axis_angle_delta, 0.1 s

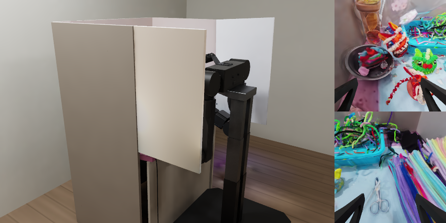R 433 -199 111, 87 -16 -47, -18 -98 0, 78. L 444 222 119, 92 -2 -38, -2 -100 1, 99. Camera -660 1460 798, 55 -76 -34, -81 -58 0

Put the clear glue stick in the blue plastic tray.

right position: -1.8 5.3 -1.8; rotation: 0.30 0.68 -0.67 11.4; gripper: 5.2
